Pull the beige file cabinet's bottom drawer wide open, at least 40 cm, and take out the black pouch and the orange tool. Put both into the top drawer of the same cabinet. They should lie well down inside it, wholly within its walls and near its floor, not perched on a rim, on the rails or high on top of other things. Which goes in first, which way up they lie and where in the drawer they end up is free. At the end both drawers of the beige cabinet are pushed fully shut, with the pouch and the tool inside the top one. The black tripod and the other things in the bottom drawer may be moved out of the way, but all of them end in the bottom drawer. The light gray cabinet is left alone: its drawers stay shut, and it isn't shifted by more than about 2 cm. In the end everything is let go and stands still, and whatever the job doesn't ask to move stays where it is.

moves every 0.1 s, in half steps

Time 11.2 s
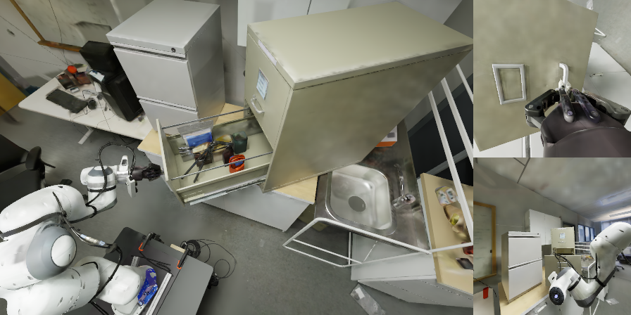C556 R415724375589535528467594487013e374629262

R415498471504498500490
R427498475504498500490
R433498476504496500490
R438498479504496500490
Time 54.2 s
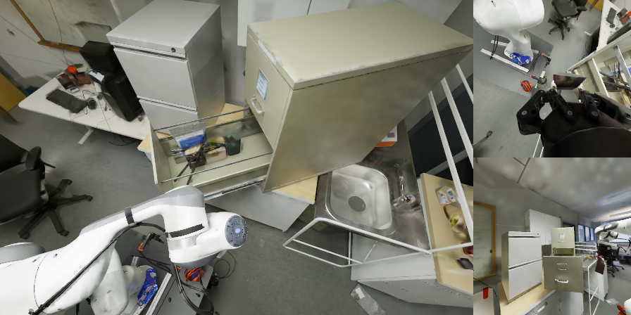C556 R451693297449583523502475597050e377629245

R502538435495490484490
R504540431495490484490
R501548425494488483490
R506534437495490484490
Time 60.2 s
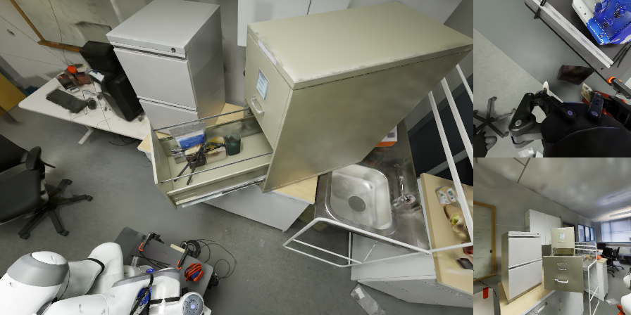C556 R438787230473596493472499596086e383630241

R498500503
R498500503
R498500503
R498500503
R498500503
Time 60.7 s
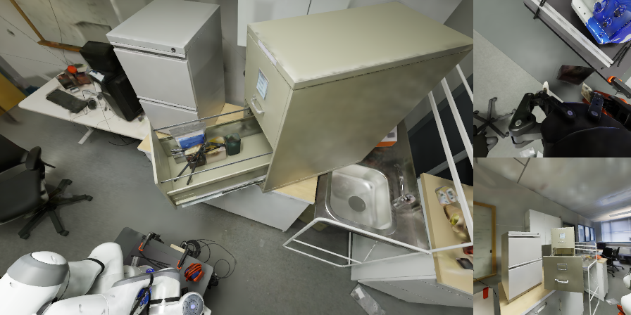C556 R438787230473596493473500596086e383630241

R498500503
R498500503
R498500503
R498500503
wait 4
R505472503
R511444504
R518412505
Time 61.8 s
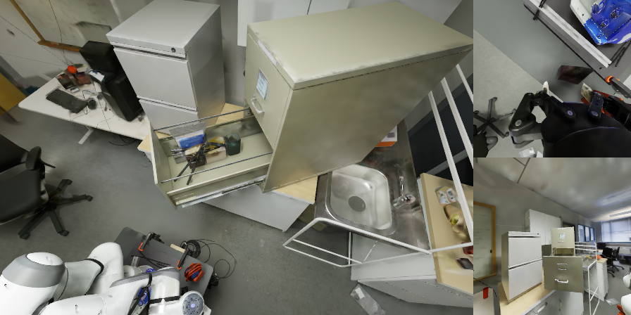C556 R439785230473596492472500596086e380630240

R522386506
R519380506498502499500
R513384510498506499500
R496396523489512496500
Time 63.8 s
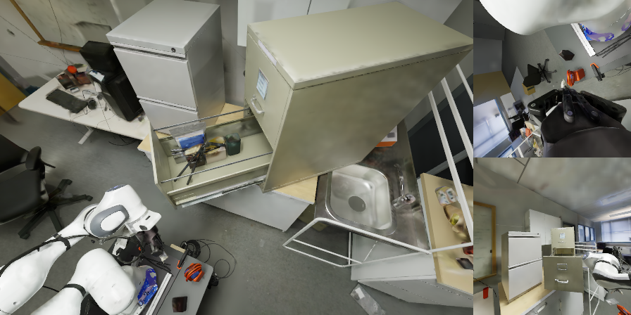C556 R426727273540574445464567565000e339656212

R451438571466458499500
R452438574462458502500
R455440576458458506500
R458438580454458504500
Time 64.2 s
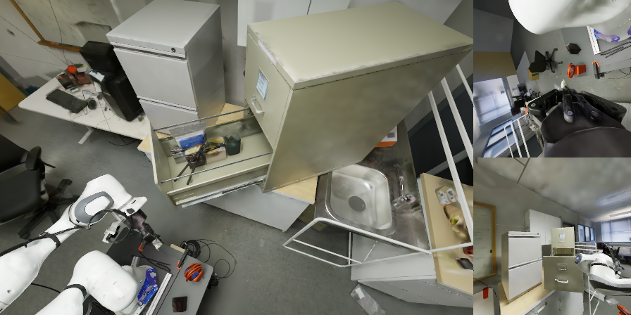C556 R421719284556564447457577547000e344652213

R462436584452458503500
R464434590450458499500
R463432594451460498500
R460430604453460494500
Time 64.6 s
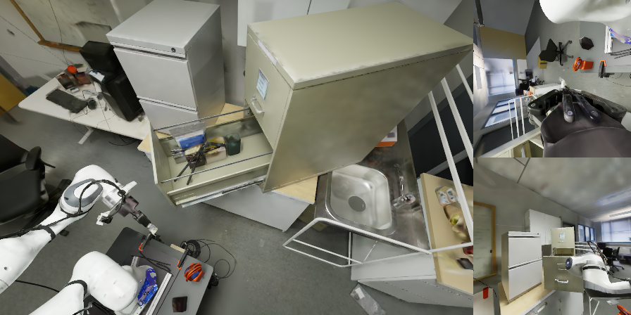C556 R418709297571550450455586523000e348645220

R461430611455460491500
R460436608463466488500
R462442600470470488500
R466448593476474489500
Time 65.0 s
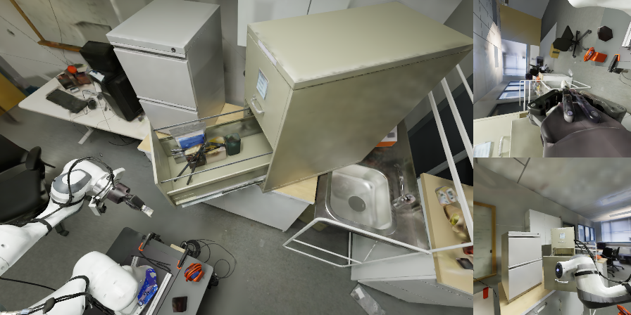C556 R414699312584536460462592505000e350640229

R475464564480484495500
R476466562485486494500
R478464568491484491500
R478460577495482488500
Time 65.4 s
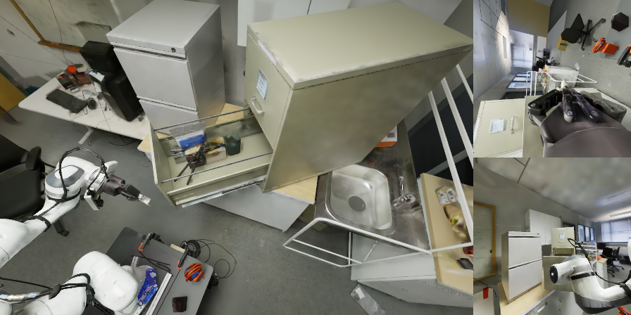C556 R412693322591529469469595499000e351638233

R475462585502478488500
R475466594511476488500
R479476582512480491500
R478480584518480492500
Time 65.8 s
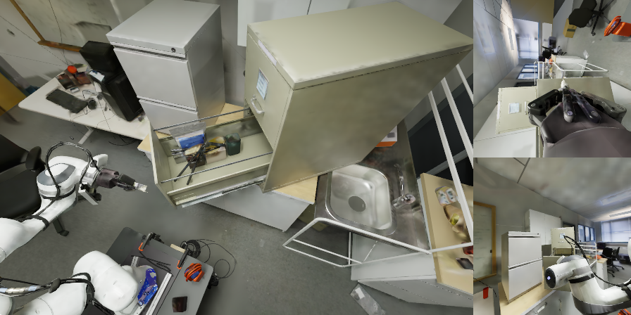C556 R408686334596522483478597504000e351638234

R477480590525478493500
R482488573518482496500
R482488573522482498500
R480486576528480500500
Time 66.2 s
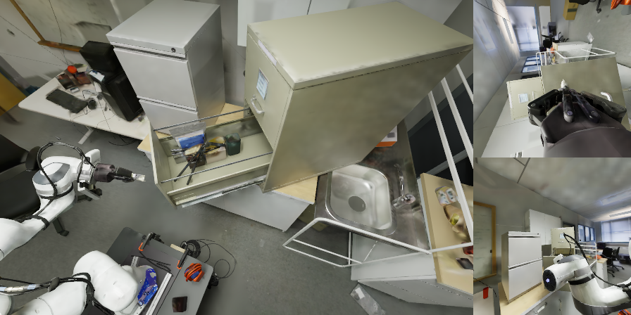C556 R406683345598520497481597516000e350638234

R478484584536476502500
R476480583539476504500
R479480578537476507500
R485482567535480508500
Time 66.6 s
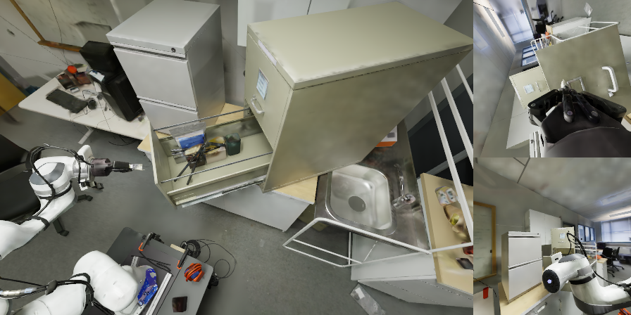C556 R402680357597519515477591534000e350639233

R490486554527484508500
R496492544520486509500
R502496538516488509500
R505498532512490507500
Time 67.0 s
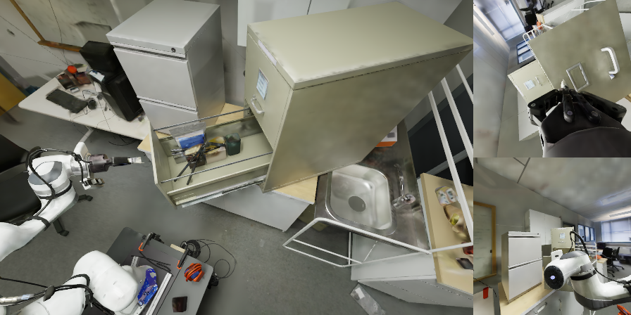C556 R400677364595520525471585544000e349640231

R508502527510492506500
R506506522507494504500
R510506519504494505500
R510506519504494505500
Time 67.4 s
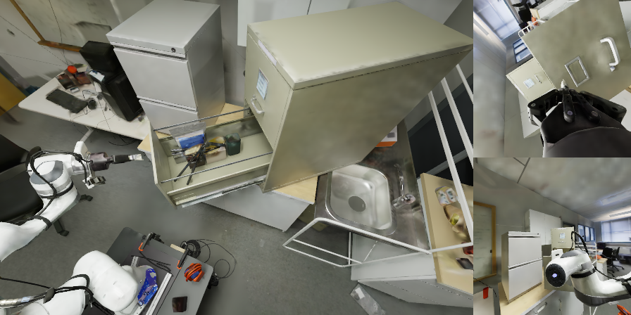C556 R400677367594520529468581548000e349640231

R514506519504494505500
R512506516
R510508510
R508508507
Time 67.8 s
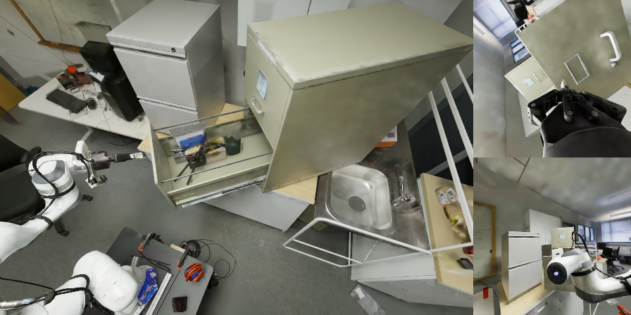C556 R401676369593520532466579550000e350639231

R509508505
R509508505
R508506502
R506504501
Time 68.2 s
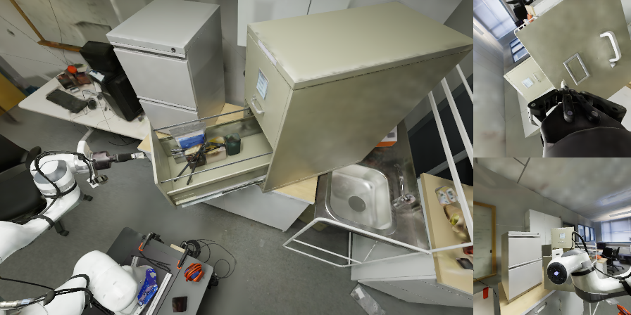C556 R402677369593521532465579550000e349639231

hold
hold
hold
hold
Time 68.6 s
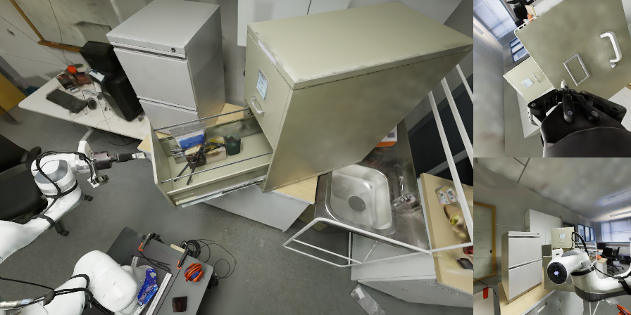C556 R402677369593521532465580549000e349639231

R518500505
R534500512
R555500520
R570500523
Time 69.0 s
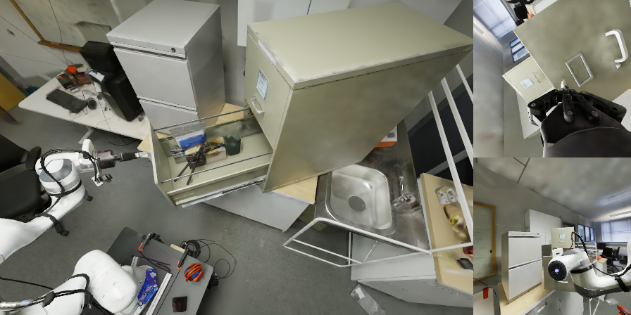C556 R407677371593521531465580549000e349639232

R581502527
R587504533
R580504529
R596506533
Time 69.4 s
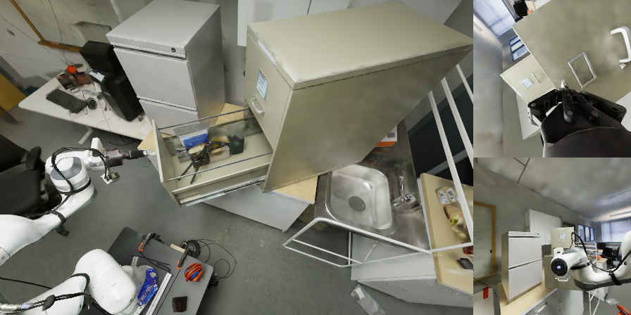C556 R414677373592520533465581548000e349639235

R606506536
R611506539
R619506541
R624506544504504505500
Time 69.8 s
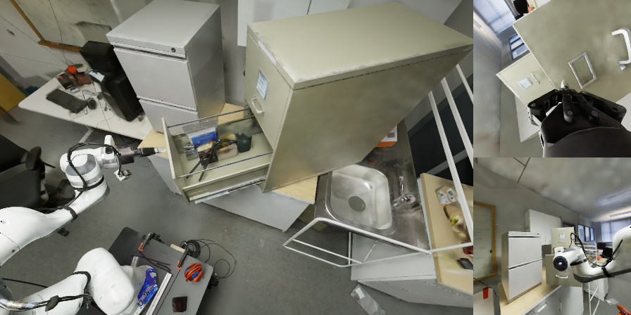C556 R426677377592520533466582546000e350637240

R626506545504504505500
R628506546504506505500
R629506547506506506500
R629506547506506506500
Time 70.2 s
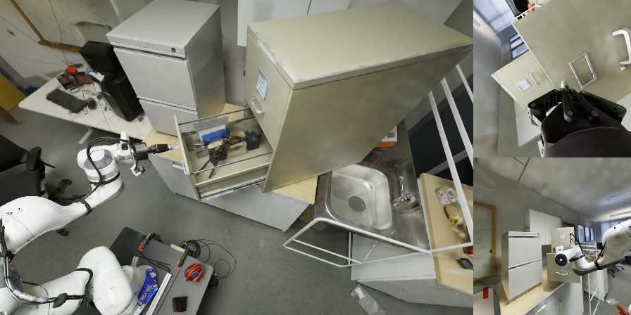C556 R439677382592519533466582545000e354634247

R629506547506506506500
R631506548506506506500
R631506548506506506500
R631506548508504507500
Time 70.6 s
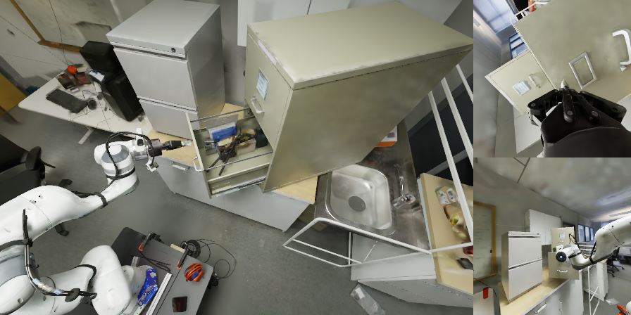C556 R453677386592520533466583545000e361631255

R633506549508504507500
R633508549508504507500
R635508550508504507500
R635508550508504507500
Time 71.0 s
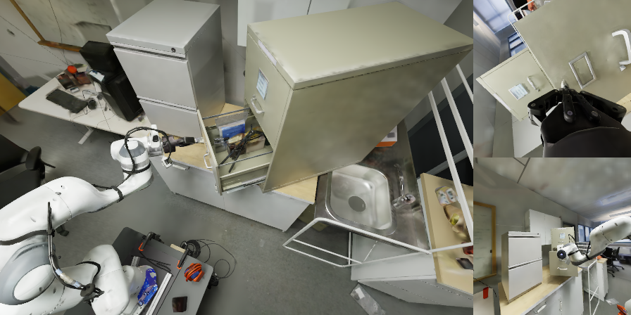C556 R467677391592520533466582545000e370630262

R635508550507504504500
R636508551507504504500
R636508551509504505500
R636508551509504505500
